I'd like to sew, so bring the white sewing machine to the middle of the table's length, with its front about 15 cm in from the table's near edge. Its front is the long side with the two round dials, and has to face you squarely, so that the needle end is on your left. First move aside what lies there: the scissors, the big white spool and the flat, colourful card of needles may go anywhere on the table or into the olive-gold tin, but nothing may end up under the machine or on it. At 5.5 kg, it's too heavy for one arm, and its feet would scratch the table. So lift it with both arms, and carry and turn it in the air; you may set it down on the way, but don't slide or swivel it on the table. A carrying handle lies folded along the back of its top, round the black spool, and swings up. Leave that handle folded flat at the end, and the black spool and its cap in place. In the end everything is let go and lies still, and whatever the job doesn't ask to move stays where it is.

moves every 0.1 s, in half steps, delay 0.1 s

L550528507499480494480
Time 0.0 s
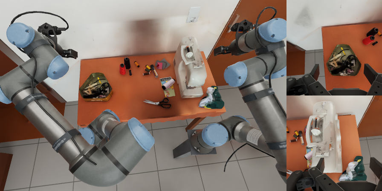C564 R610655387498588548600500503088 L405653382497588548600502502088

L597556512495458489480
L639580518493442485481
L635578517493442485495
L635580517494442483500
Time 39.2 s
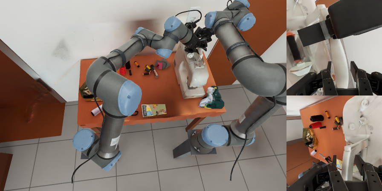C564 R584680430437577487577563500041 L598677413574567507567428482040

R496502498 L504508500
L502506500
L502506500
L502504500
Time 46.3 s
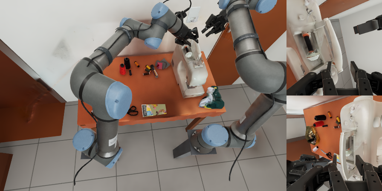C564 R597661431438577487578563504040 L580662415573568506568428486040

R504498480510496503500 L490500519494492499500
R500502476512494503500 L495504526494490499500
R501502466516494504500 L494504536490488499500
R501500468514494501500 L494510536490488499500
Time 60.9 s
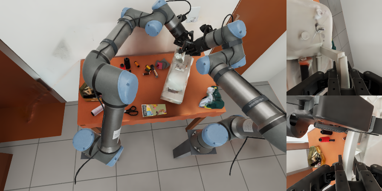C564 R560671404444577531579561490020 L578672415568568472564426479019

R480494496502512500490 L488486483502514498490
R486494499502510500490 L493486487502510498490
R488496499502508500490 L493488487500508498490
R488496499502508502490 L495488489500508498490
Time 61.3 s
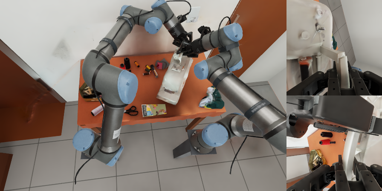C564 R556671403447577535578561484020 L576671412566568467563427474019

R486496497502508502490 L493488487500508498490
R488496499502508500490 L495490489500508498490
R488496497502506500490 L493490489500506498490
R488494499502506500490 L491488489500508498490
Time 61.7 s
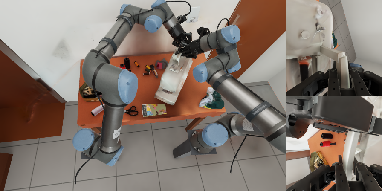C564 R555671402448577537577561480020 L575672411564568464562427472019

R492496499502506500490 L491490489500506498490
R494494501502506500490 L491488489502506498490
R496496502504506500490 L495490491
R496494502 L495488491502504498490
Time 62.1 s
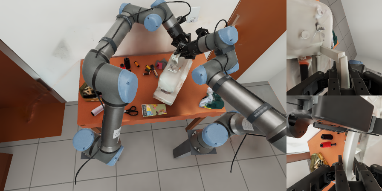C564 R553671401450577539576561477020 L573672409563567461560426469019

R496494502504504500490 L495488493
R496492502502504500490 L495488493500504498490
R496494502 L497488494
R496494502502504500490 L497488494500504498490
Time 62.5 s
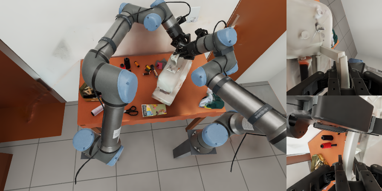C564 R552671401450577540576561476020 L572672409562567461559426468019

R496496502502504500490 L499490494500504498490
R494494501502506500490 L499490494
R494496501 L499492494500504500490
R496496502 L498492496
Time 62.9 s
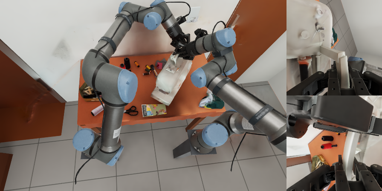C564 R551671401452577541575561474020 L571671408561567459558426466019

R496496502502502502490 L497492494500504498490
R498496502502504502490 L497492494
R498496502 L497492494500504498490
R500492502 L498490496
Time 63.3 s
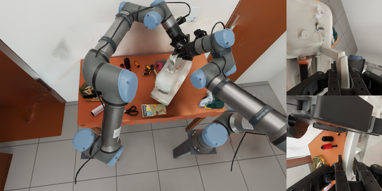C564 R550671401452577542574561473020 L571672407561567457558426465018

R500492504 L500488496
R502496502 L502492498
R500496502 L502492498
R500496502 L502492498
R500496502 L502492498
